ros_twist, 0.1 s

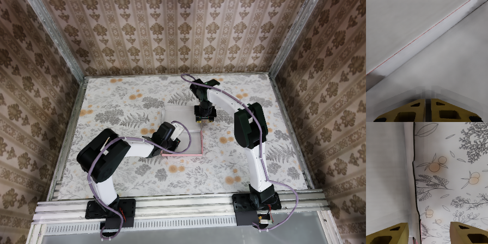R 386 -116 61, -1 -4 -100, -5 -100 4, 31. L 309 32 15, 50 -41 -76, -65 -76 -1, 0. Camera -146 25 935, 52 -3 -86, -5 -100 1

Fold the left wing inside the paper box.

right_twist: {linear: {x: -0.001, y: 0.001, z: -0.034}, angular: {x: 0.00, y: 0.01, z: 0.05}}
right_gripper: {position: 0.032}
left_twist: {linear: {x: 0.000, y: 0.000, z: 0.000}, angular: {x: 0.00, y: 0.00, z: 0.00}}
left_gripper: {position: 0.000}
